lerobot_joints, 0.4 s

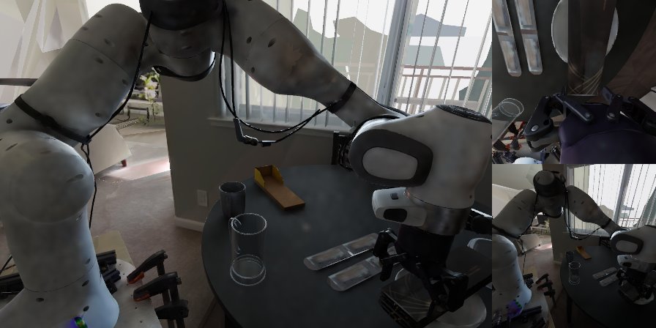R joints 17 46 -57 -109 47 126 124, 514 -349 133, 1 0 -100, -12 -99 0, 89. Camera 52 -504 562, 51 76 -39, 83 -56 1
{"j1.pos": 17.2, "j2.pos": 45.6, "j3.pos": -57.5, "j4.pos": -108.5, "j5.pos": 47.3, "j6.pos": 125.6, "j7.pos": 124.3, "grip.pos": 100}

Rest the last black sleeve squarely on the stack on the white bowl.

{"j1.pos": 22.1, "j2.pos": 40.9, "j3.pos": -64.0, "j4.pos": -110.2, "j5.pos": 42.9, "j6.pos": 121.7, "j7.pos": 125.8, "grip.pos": 100}
